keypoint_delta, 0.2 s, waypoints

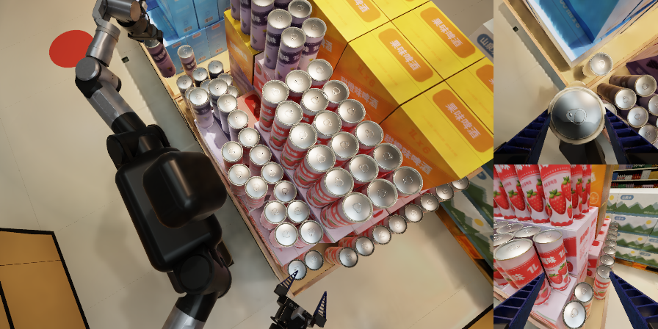R 201 919 -122, 56 24 79, 81 0 -58, 103. L -416 981 856, 7 93 35, 100 -5 -7, 78. Camera 1145, 0 96 28, 100 0 0

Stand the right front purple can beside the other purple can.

L498552512490501496513499500
